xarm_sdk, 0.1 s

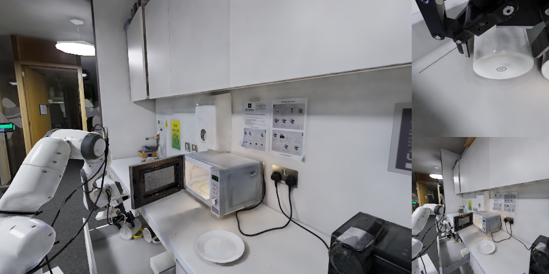R 495 295 -146, 24 -22 -95, 39 -87 30, 88. Camera -57 -754 548, 77 62 -14, 63 -78 -1
arm.set_servo_cartesian([495.4, 295.0, -145.7, 162.3, -7.0, 26.4])
arm.set_gripper_position(850)

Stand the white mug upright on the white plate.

arm.set_servo_cartesian([499.4, 292.6, -153.3, 161.7, -8.0, 25.7])
